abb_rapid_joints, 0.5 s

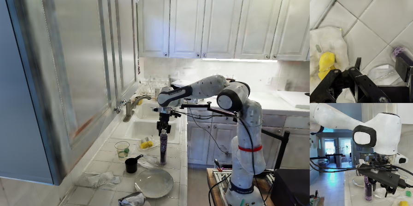R joints -1 5 -42 -116 22 110 -85, 442 -302 113, 9 28 -96, -54 82 19, 54. Camera 473 861 820, 2 -93 -37, -100 -2 0
MoveAbsJ [-0.8,5.5,-41.8,-115.7,21.6,110.5,-84.6], vmax, fine, tool0;
g_MoveTo 54.4;

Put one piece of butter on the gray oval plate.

MoveAbsJ [0.4,18.3,-38.3,-102.4,17.7,112.5,-90.1], vmax, fine, tool0;
g_MoveTo 53.8;
